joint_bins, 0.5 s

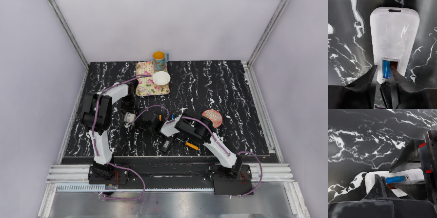R joints 61 136 74 50 -9 -27, 286 233 40, 33 92 -21, 88 -22 41, 0. L joints -15 114 78 -51 -11 -14, 332 240 28, 9 17 -98, 0 -99 -17, 20. Camera -176 14 958, 50 1 -86, 0 -100 -1

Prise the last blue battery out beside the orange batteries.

128 127 128 126 128 128 0 136 121 129 125 148 135 0
